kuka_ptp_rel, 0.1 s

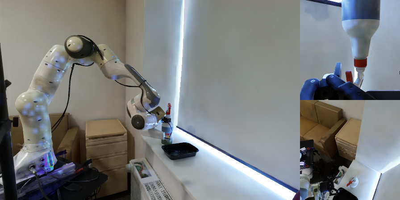R joints -36 28 -23 -120 116 108 -146, 526 -455 266, 98 3 -18, -3 100 0, 89. Camera -383 -814 522, 89 44 -13, 45 -89 2

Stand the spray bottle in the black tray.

PTP_REL {A1 0.68, A2 1.02, A3 0.29, A4 1.45, A5 0.88, A6 0.73, A7 0.34}
GRIP(89.8)
